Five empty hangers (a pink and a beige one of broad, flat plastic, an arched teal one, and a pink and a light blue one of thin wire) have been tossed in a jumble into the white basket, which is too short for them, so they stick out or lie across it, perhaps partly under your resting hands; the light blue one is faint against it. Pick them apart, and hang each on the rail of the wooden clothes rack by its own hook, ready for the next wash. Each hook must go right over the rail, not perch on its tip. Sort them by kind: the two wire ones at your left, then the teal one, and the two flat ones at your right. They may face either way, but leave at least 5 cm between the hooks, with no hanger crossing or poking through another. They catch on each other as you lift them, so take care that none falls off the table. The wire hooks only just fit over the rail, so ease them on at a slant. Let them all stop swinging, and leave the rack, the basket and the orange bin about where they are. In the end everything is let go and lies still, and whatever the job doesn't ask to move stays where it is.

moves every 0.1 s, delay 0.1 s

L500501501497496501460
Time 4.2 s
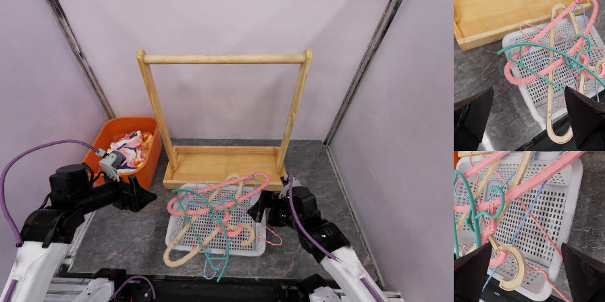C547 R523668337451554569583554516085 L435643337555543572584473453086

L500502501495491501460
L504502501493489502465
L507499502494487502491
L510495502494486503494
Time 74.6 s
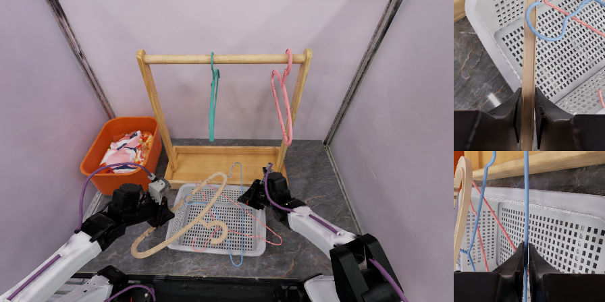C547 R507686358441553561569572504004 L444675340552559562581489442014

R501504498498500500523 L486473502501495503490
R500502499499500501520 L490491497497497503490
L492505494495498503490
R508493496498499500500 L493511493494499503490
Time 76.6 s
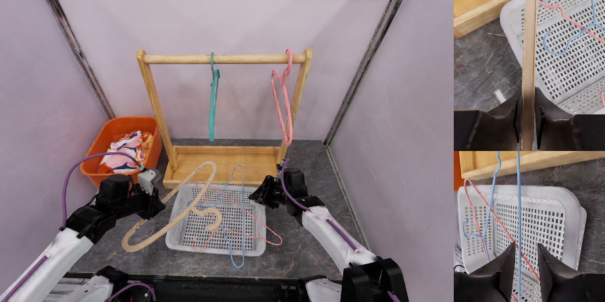C547 R519679356444557560571571500026 L440668340548560564583491445014

R496487503503498502500
R496487503503498503500
R496489503502499502500
R497493502
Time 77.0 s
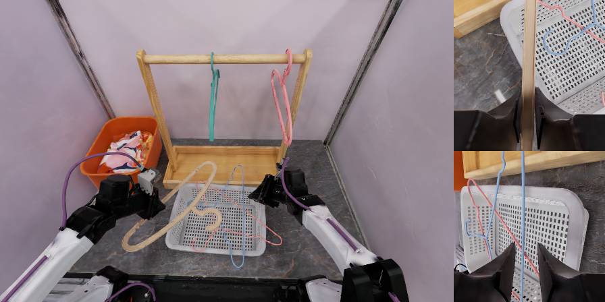C547 R519677357442555560570571502026 L440668340548560564583491445014

R498495501
hold
hold
hold
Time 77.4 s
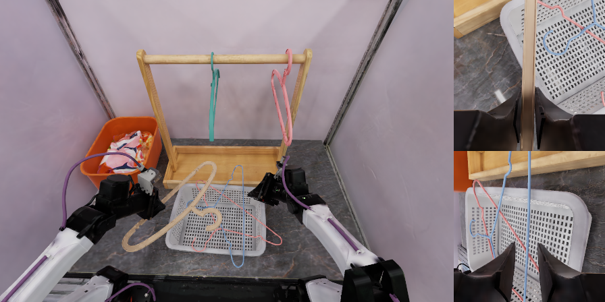C547 R519676357442554561570572503026 L440668340548560564583491445014

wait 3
L503491503499494496490
L505483506498488492490
L508470510498483487490
L509459514498479484490
L509453516499477481490
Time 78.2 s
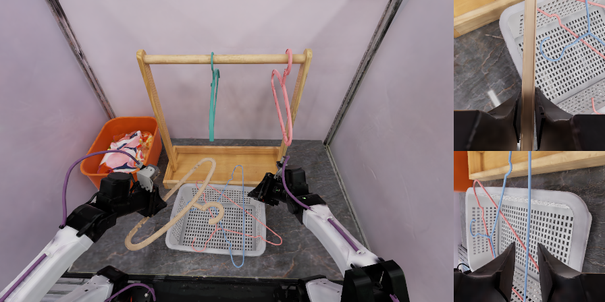C547 R519676357442554561570572503026 L443663342547557567587483453014

L509452516498476480490
L505467511498481485490
R495491503504505500519 L505466512498481485490
R490481505508509499519 L505464512498480485490
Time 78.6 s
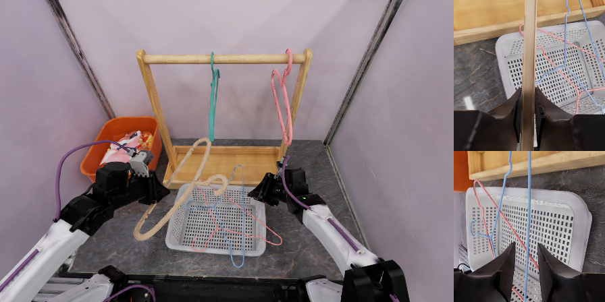C547 R519676357442554561570572502032 L447651345545551573589468467014

R480468501513511499513 L507456514498479482490
R475459500517512499500 L507453515499478481490
R473453498520513500500 L505455514498477480490
R472449497522514501500 L504458514497476480490
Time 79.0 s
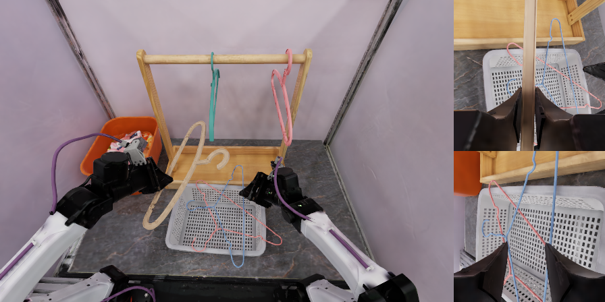C547 R509667353445548569571570508045 L452638350541544580586453481014

R473446496523515502500 L504459513497476480490
R474443496524515503500 L502459514497476480490
R476443495524516502500 L501459513497476479490
R478444495524516501500 L500460514498476479490
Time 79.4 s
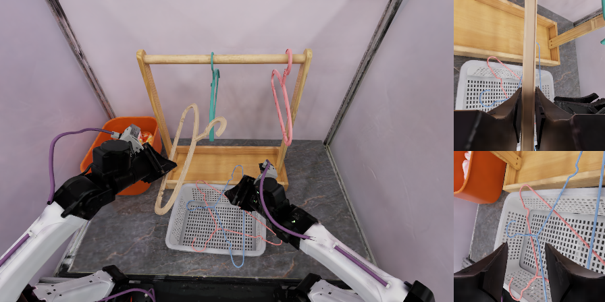C547 R497654347448533579572567519045 L457625354535538585578437496014

R480443491523516502500 L499461513498476480490
R481443489523517503500 L499463512498477480490
R484449489520517502500 L498470511498480484490
R487455489518517501500 L497477508499484487490
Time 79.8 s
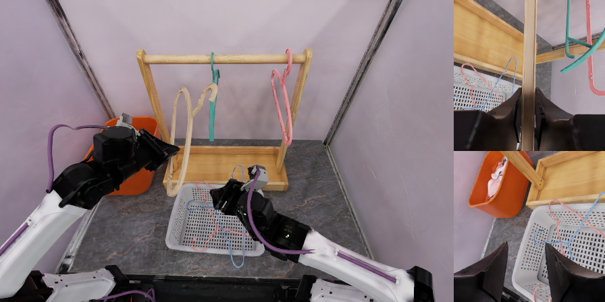C547 R487638339452515587571565528045 L462612358528533590564424508014

R491460490516517500500 L497483506499487491490
R492461487514516500500 L497488504499490494490
R491462484512514500500 L497489504499492495490
R490463481511513499500 L496492503499493496490
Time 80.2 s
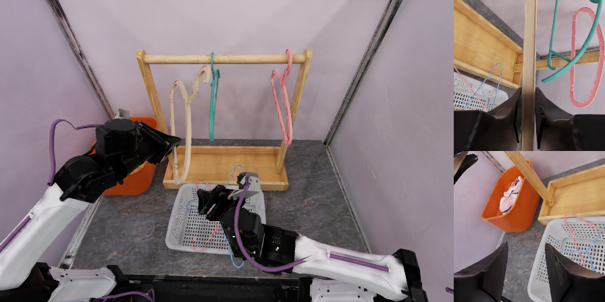C547 R481626332459503591573562531045 L464608360525532591557419513014

R495473488508512499500 L495494502499494498490
R494476487507511498500 L494496501499494499490
R493476485506510497500 L494497500500494500490
R490474480506509497500 L493499499500495500490
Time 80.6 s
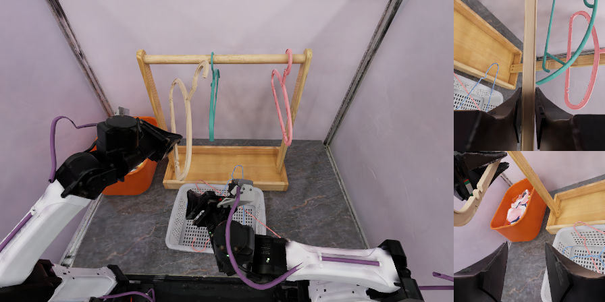C547 R477617327466495594574560530045 L464607361524532591555418514014

R491480483504507497500 L494499499500495500490
R494484489503507496500 L493499499500495500490
R496486493502506496500 L494498499500496500490
R494486492502504496500 L495498499500497500490
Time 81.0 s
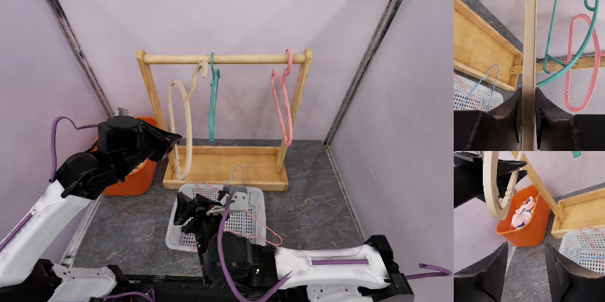C547 R474610322470492595575560529045 L463607361522533592555418516014

R493489491502503496500 L496497499
R493493493502502495500 L498498499
R494498496501502495500
R495498497501502495500
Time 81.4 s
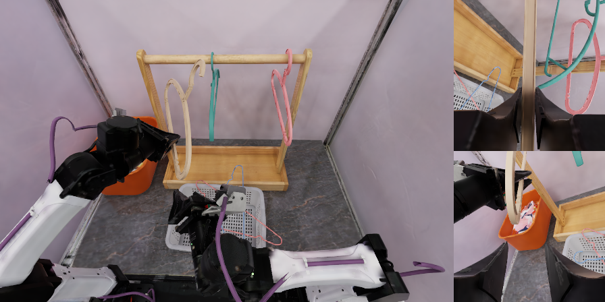C547 R473606320471491595575560529045 L462607361520533592555418517014

R494498498501502495500
R493497497502501495500
R492497497502501495500
R493498497502501495500
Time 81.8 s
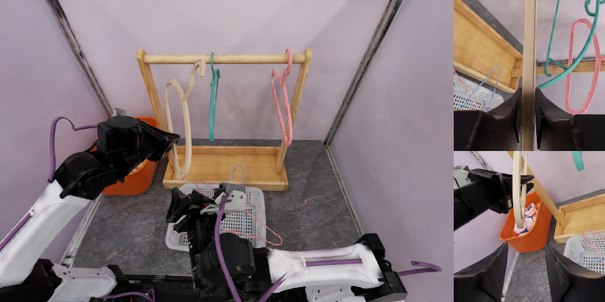C547 R473603319472490595575560528045 L462607361520533592555418517014

R494500498501501495500
R495502498501500495500
R495504498501500495500
R494506498501500494500
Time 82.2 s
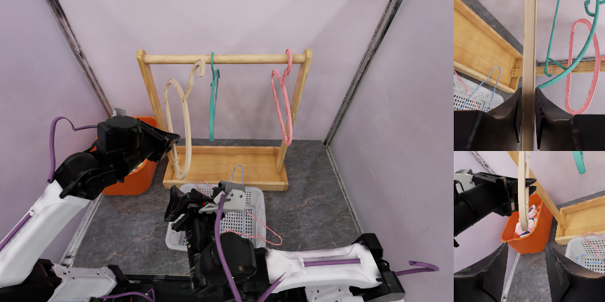C547 R473601319473489596575560528045 L462607361520533593555418517014

R494506498501500494500
R494506498501500494500
R494506498501500495500
R496505499500500496500
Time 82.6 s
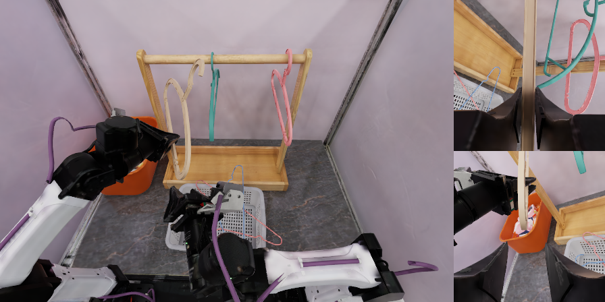C547 R472602319472490595576558529045 L462606360520532593555418517014

R498503500
hold
hold
hold
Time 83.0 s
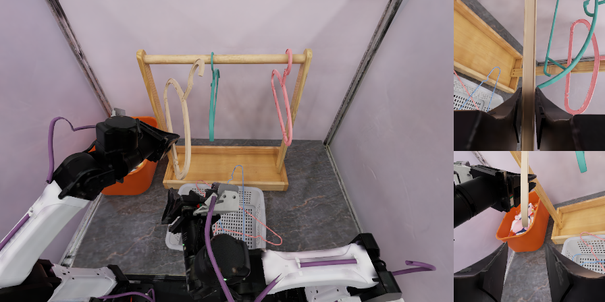C547 R471603319472490595578555529045 L462606360520532593555418517014

hold
hold
hold
hold
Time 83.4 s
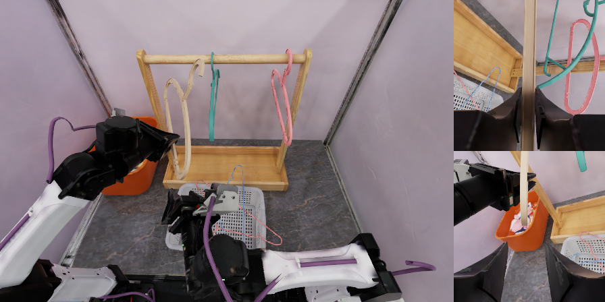C547 R471603319472491595578556529045 L462606360520532593555418517014

hold
R496500505500498500500
R492502509500496499500
R490500513500495498500
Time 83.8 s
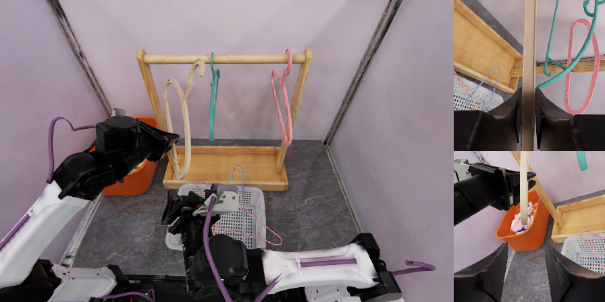C547 R471603319471491595578556529045 L462606360520532593555418517014

R489499518500495498500
R489498520500496499500
R488499520500496499500
R488502518500497499500
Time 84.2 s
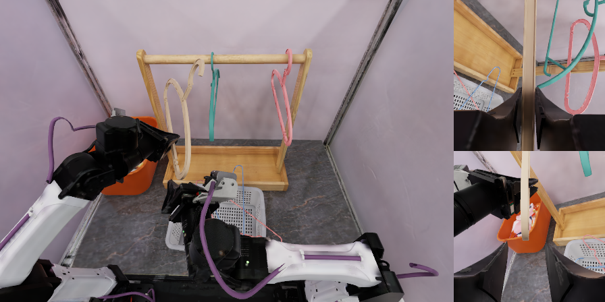C547 R470601326470491595577557529045 L462606360520532593555418517014

R488503517500497498500
R490502516
R491500516500498499500
R495499510501500500500
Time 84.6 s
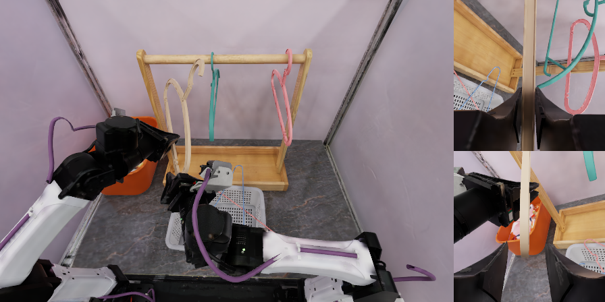C547 R468602331469492595578556530045 L462606360520532593555418517014

R498499504
R498500501501500500460
R499499500501500501460
R499499500501500501469
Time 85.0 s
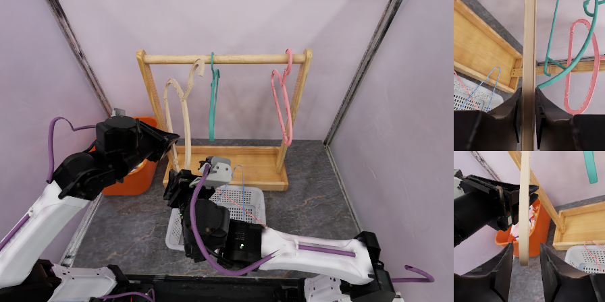C547 R468602332470492595578556529007 L462606360520532593555418517014

R499499501501500501494
R499499501501500501494
R499499501501500501494
L501500501500500500540
L500501500500500501540
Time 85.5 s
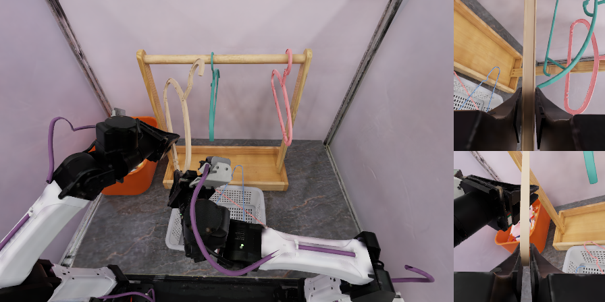C547 R468601332470492595578556529007 L462606361520532593554418517017

L500501500500500501540
R499503500 L500502500500500501519
R499504500 L501502500500500501515
R499504500 L501502500499500501508
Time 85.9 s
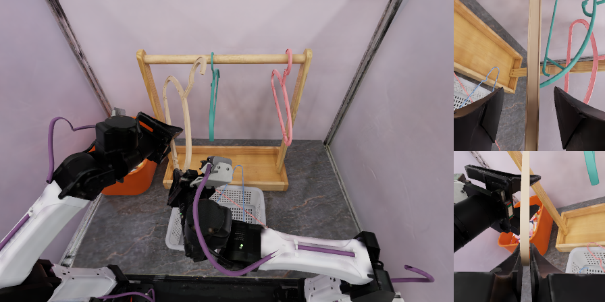C547 R468601332470491595577557530007 L463606360520532593554418516068

R499502500 L500502500
L499502501
L499502501
L492498495499501502500
L486495489498503503500
L480490485498503503500
